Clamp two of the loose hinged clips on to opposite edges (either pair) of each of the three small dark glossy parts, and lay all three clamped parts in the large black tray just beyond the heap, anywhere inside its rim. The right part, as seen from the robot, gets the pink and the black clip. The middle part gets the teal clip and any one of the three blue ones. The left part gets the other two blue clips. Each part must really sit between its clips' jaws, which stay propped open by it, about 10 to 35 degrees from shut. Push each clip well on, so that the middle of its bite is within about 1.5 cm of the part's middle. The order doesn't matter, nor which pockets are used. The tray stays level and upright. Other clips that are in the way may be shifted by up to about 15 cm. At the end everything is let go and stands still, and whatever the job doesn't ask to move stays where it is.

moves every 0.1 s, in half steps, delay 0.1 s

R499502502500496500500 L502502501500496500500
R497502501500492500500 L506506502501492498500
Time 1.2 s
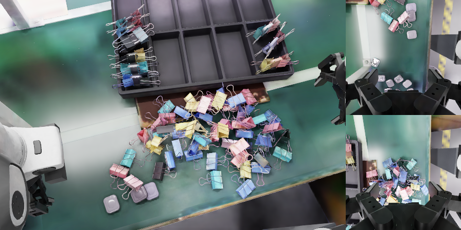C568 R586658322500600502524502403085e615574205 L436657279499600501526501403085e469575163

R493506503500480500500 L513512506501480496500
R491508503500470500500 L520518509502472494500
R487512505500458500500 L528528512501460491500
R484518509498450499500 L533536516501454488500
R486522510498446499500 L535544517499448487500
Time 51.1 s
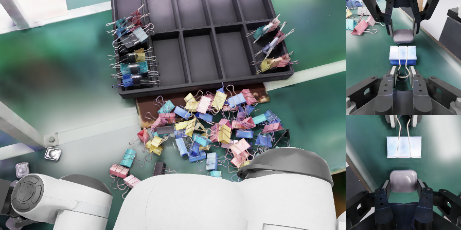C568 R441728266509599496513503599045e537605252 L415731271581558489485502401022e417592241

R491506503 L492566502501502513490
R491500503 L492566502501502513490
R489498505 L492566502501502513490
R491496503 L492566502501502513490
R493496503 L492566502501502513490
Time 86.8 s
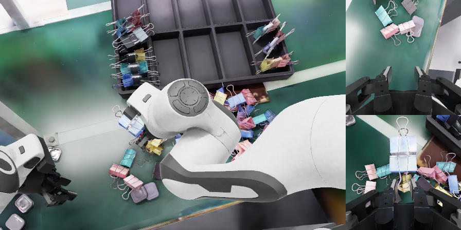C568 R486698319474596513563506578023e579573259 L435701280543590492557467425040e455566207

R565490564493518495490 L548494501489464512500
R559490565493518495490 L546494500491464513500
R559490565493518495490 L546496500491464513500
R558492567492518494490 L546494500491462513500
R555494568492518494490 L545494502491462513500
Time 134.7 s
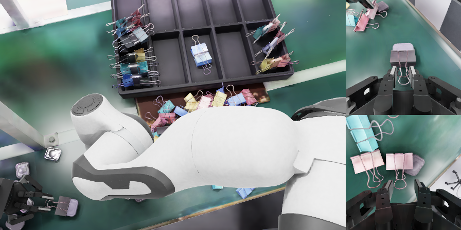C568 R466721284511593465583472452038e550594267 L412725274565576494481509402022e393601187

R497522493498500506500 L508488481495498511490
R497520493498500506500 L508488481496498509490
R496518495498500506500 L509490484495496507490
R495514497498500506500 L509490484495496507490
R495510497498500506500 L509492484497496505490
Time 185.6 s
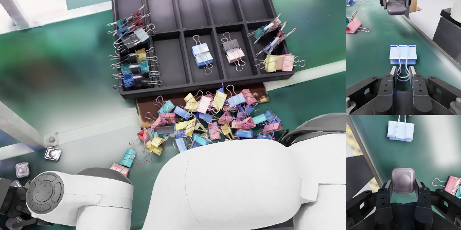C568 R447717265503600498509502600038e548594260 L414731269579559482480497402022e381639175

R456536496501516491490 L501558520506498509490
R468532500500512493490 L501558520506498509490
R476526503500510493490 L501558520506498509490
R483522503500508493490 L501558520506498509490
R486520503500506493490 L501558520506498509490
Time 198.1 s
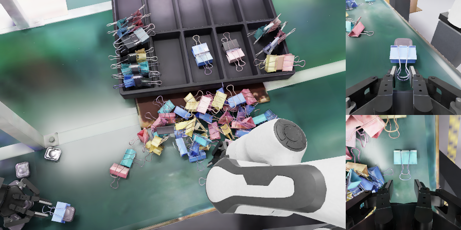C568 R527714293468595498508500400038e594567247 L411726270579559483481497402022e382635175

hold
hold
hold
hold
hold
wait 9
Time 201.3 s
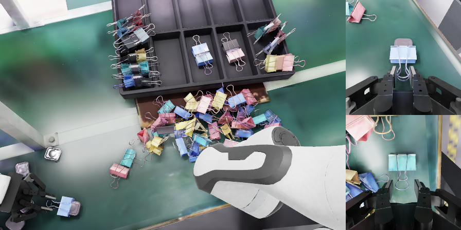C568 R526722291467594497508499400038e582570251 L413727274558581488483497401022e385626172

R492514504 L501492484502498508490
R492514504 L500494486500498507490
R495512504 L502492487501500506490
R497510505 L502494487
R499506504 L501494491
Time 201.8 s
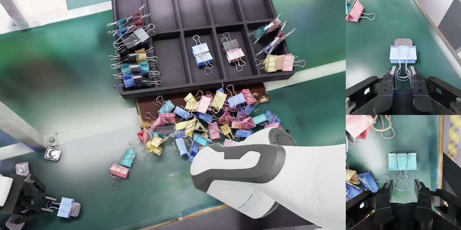C568 R525724291467595497507500400038e580571252 L413726272556582489484497401022e386624171

R501502503 L499498494
hold
hold
R500496500
hold
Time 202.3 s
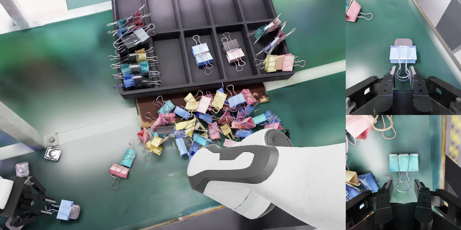C568 R525724292468595498507501400038e579571252 L413726271555583488484497401022e387622170

hold
hold
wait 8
R504500498
R504500498
R504500498
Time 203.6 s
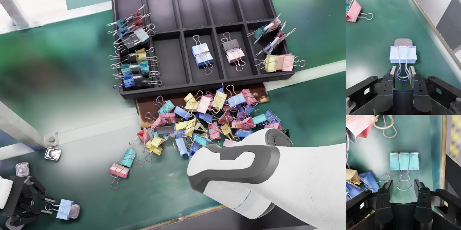C568 R525724292468595498507501400038e579571252 L413726272555583489484498401022e387622170

R504500498
hold
hold
R501500498500500500462 L501502496
R500500500500500500462 L501502496
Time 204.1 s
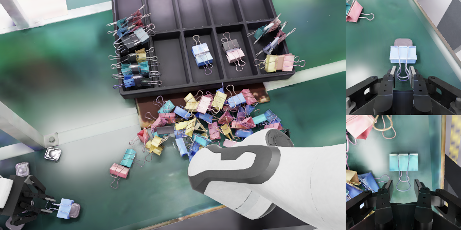C568 R525724292468595498507501400035e580571252 L413726272555583489484498401022e387622170

R500500500500500500466
R500500500500500500475
R500500500500500500475
R500500500500500500475
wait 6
R500492500
R500482500
R500460500
R500438500
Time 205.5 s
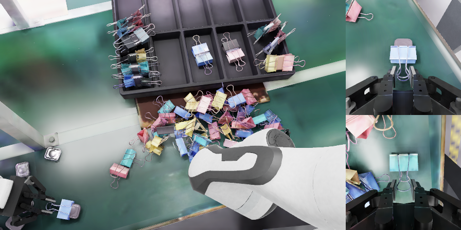C568 R525723292468595498509501400025e583570251 L413726272555583489484497401022e387622170

R500422500
R504414498
R506426495498506503490
R510440490496506502490
R511464488496504502490
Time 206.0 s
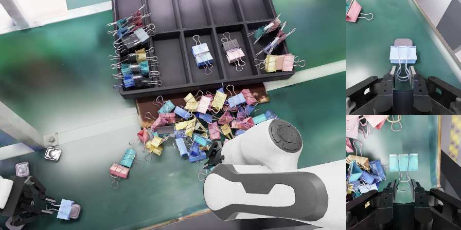C568 R524710293467595499509502400025e595567246 L413726272555583489484497401022e387622170

R508482488
R507496490
R504502491495504497490
R500502493495504497490
R499502494495504497490
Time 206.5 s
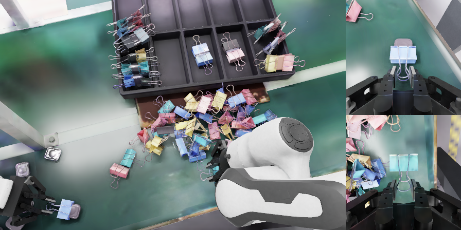C568 R526708292467594499508502400025e601566243 L413726272555583489484497401022e387622170

R499502494
R499500497
hold
hold
hold
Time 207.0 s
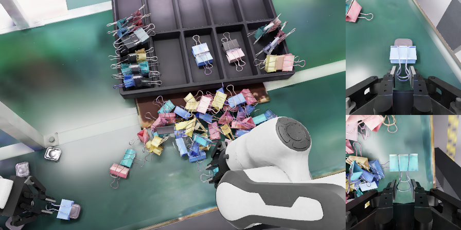C568 R526708292468595498507500400025e601566243 L413726272555583489484497401022e387622170

hold
R497496501502494501490
R496492499504490501490
R492482497509480501490
R490474498510472502490
R487466494515462503490
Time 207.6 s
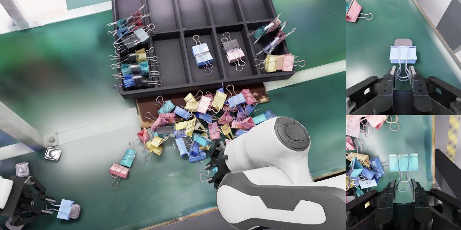C568 R524706291468595499513503401025e603566242 L413726272555583489484497401022e387622170

R487460494517454504490
R484462491519448504490
R481466489521446505490
R475478487521444505490
R470486484522444503490
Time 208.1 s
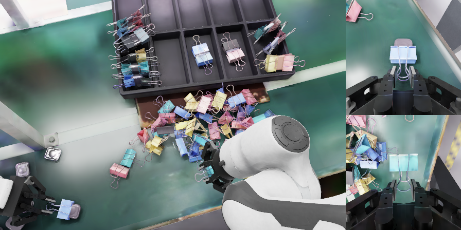C568 R520700290466594500540514410025e607566240 L413726272555583489484497401022e387622170

R462496481522444503490
R452498481522444503490
R447500485524444504490
R444504490524444504490
R441508493525444503490
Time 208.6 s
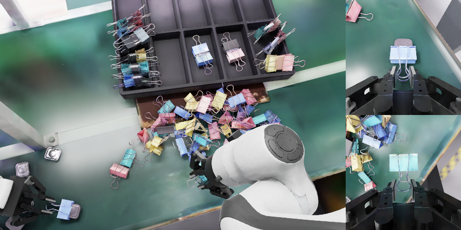C568 R514698284465594500567525430025e607566240 L413726272555583489484497401022e387622170

R442510496525444503490
R441512498526444501490
R441512501526444501490
R441512501526446501490
R441512501526446501490
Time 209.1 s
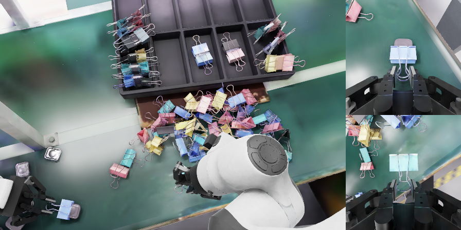C568 R505697281464593500585533459025e602566241 L413726272555583489484497401022e387622170

R440512499526446501490
R440514499528444502490
R440514499528444502490
R441514498528446502490
R441514498526446501490
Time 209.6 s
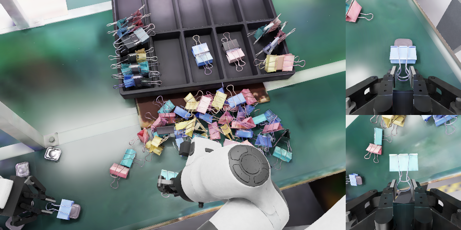C568 R497697277462593501592538494025e596567243 L413726272555583489484497401022e387622170

R440514499528446502490
R438512498528446502490
R438514498528446502490
R438514498529446501490
R438514498529446501490
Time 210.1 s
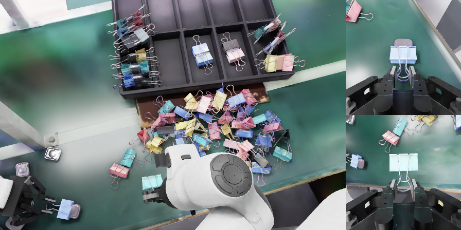C568 R489697274461592501589537528025e591567243 L413726272555583489484497401022e387622170

R437514496529446501490
R436514494528444502490
R435514492528444502490
R435514492528446502490
R435516492529446501490
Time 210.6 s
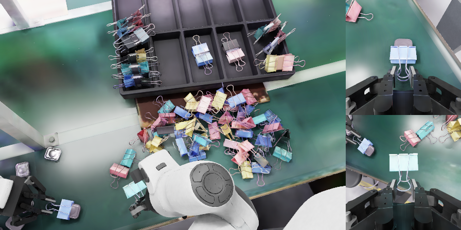C568 R480697271460592502574531560025e585569244 L413726272555583489484497401022e387622170

R435516492530446502490
R435516492530446502490
R435516492528446502490
R434516491528446502490
R434516491528446502490
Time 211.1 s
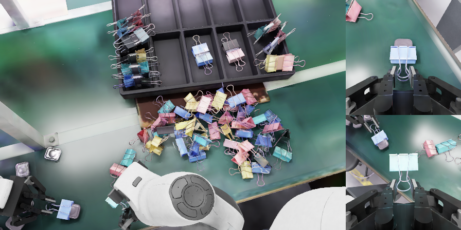C568 R472697267460591503551519584025e580570244 L413726272555583489484497401022e387622170

R434518493528446502490
R434522493528448502490
R436544494523454502490
R436564494520462502490
R442590496516472501490
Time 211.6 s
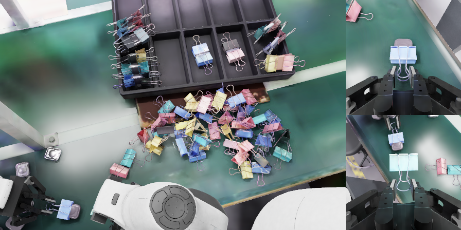C568 R464699264459591504525507597025e573573245 L413726272555583489484497401022e387622170

R448608498512480501490
R457594502509486501490
R461588504506490502490
R464582507505492503490
R470570508505494503490
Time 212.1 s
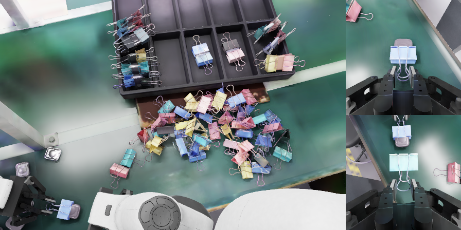C568 R460714263459591504519504598025e561580247 L413726272555583489484497401022e387622170

R474562509505494503490
R478548511505494503490
R479538510505494503490
R479538510505494503490
R479542510505494503490
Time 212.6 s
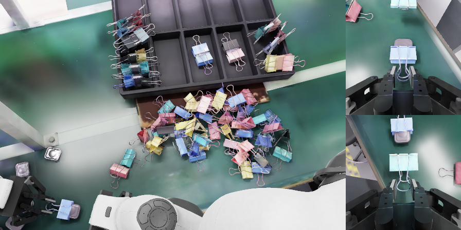C568 R459721263460591504519504598025e555584248 L413726272555583489484497401022e387622170

R476550510505494503490
R472556509505494503490
R468556512505494503490
R465556512505494503490
R468562512503494502490
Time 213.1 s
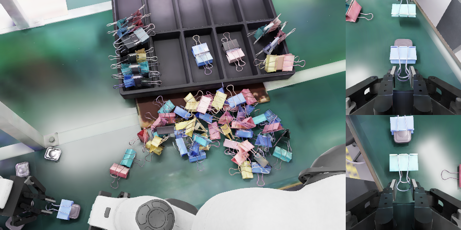C568 R457723263458591505518503598025e552587249 L413726272555583489484497401022e387622170

R469570513503496502490
R473574511
R478576511
R482578509
R486578510504496498490
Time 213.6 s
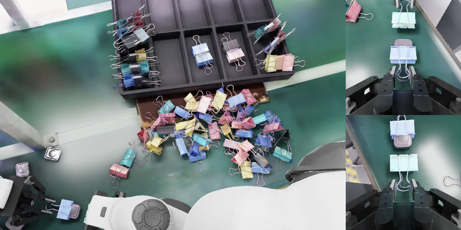C568 R454726263457590505518503598025e549590250 L413726272555583489484497401022e387622170

R492572509504496498490
R494572508502496497490
R497574508502496497490
R500570507502496497490
R500572507504496498490
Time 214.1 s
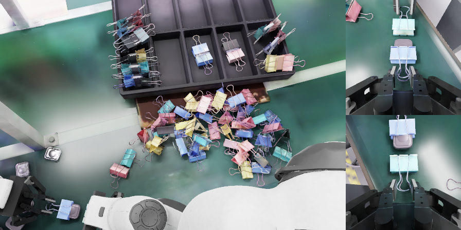C568 R452729264457590505518504598025e547592250 L413726272555583489484497401022e387622170

R503576507502496497490
R503576507502496497490
R503576507502496497490
R502576508502496497490
R502576508503496495490
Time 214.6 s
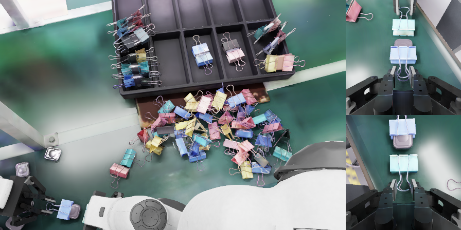C568 R452729264456590505518504598025e547592251 L413726272555583489484497401022e387622170

R502574508503496495490
R503574507503496495490
R502574508503496495490
R502574508503496495490
R502574508503496495490 L504500501499500497490
R503574507503496495490 L507502500499500494490
R502574508503496495490 L516506499498500489490
R502574508503496495490 L523510499497500483490
R502574508503496495490 L530514499497500483490
R502574508503496495490 L536520501499502484490
R502574508503496495490 L539520503502502487490
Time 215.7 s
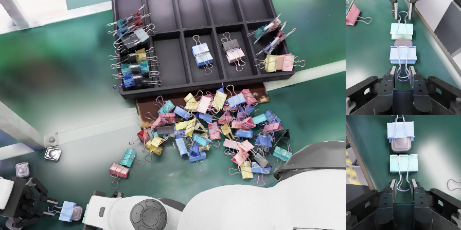C568 R452729264456590505518504598025e547592251 L416726270558580487484495401022e387623170

R502574508503496495490 L541518504502502490490
R502574508503496495490 L535514505501500491490
R502574508503496495490 L530514506503500492490
R502574508503496495490 L523514509502498494490
R502574508503496495490 L516514511503498495490
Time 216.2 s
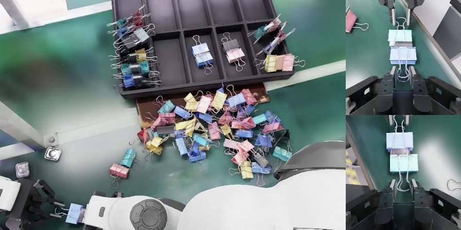C568 R452729264456590505518504598025e547592251 L420727269560578485482495402022e386624170

R503564507 L514514512503496495490
R503554507502498497490 L513514514503496495490
R504542505 L514510512503496495490
R504532505503498499490 L514506512503496495490
R507520505 L515498513503496495490
R510510502 L516490511503496495490
R510498502 L512484511503496495490
R508490503500500500490 L509478511502496497490
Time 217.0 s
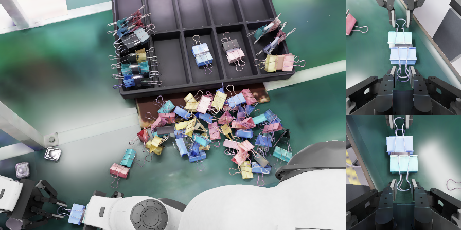C568 R452727264456589505518504598025e547592251 L422727269561578485481496402022e386624170

R510492502 L508480510
R510494500 L504484508
R508498498 L504488505
R507500497 L502490504
R507500497 L502490504
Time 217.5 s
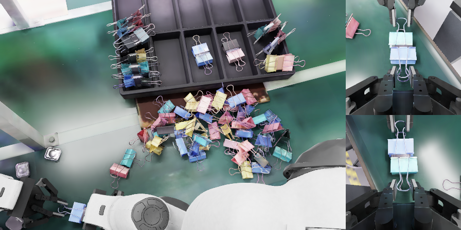C568 R453725264456589505518504598025e549590251 L423725270561578485481496402022e386624170

R505502496 L501492503
R505502496 L501492503
R505504496 L501494503
R505504496 L502494504
R507506497 L501496506
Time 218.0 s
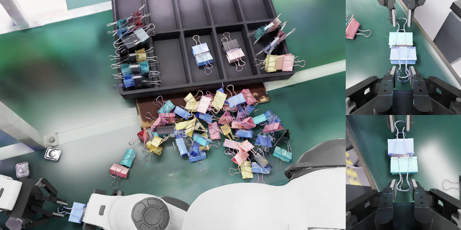C568 R453724264455589505518504598025e549590251 L423724269562578486482497402022e386624170

R507506497 L501496506
R504508498 L501498506
R504508498 L501498506
R504506498 L499498504
R504506498 L499498504
R502506497 L499498504
R502506497 L497498505
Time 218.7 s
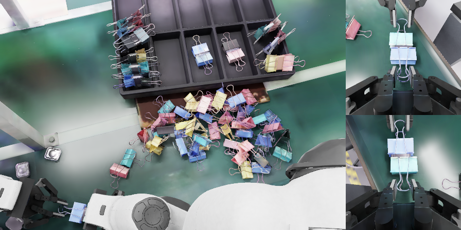C568 R453725264456589505518504598025e549590251 L423724270562577486483496402022e386624169

R502504497 L497500505
R499504497 L497500505
R499504497 L495500504
R499504497 L495500504502500501518
R499504497 L495500504502500501518
R499504497 L495500504502500501518
R496500499 L497504498500500500511
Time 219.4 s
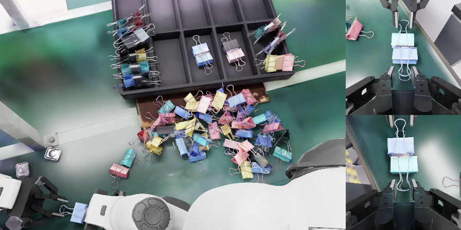C568 R455726263457590504518504598025e549590251 L423723271562577488484497401037e386624169

R489494505 L501508491
R487492508 L505510489
R489492509 L506510487
R489492509 L506510487
R489494509 L505510489
R490494508 L506506492
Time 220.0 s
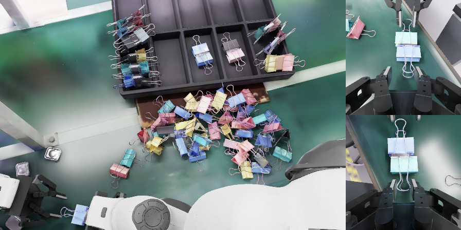C568 R454726263457590504518504598025e549590251 L422724271563577488485497401040e386625169

R493496507 L503504495
R497500505
hold
L496502499
L484488501
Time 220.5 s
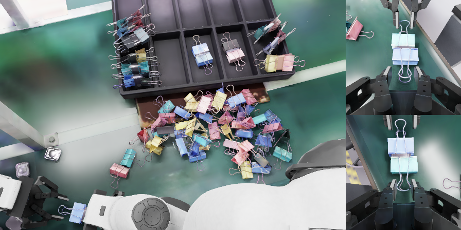C568 R453725264456590505518504598025e549590251 L423724270563576487484497401040e386625169

L475476505
R500490500 L461450507
R500476500 L448426508
R500468500 L448422505
R501442498 L444402503
R504422498 L446386501
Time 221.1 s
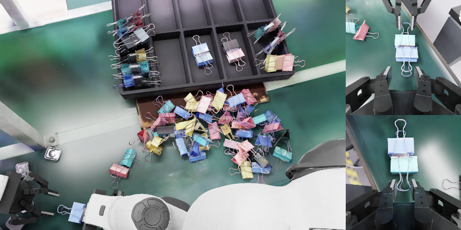C568 R452723264455589505518504598025e551588250 L417714273563577488484498401040e388622168

R509414497 L453392501
R515416496 L458406500
R521428498499502494490 L473440496
R528442498497504493490 L485466494
R535440509496510492490 L493480493
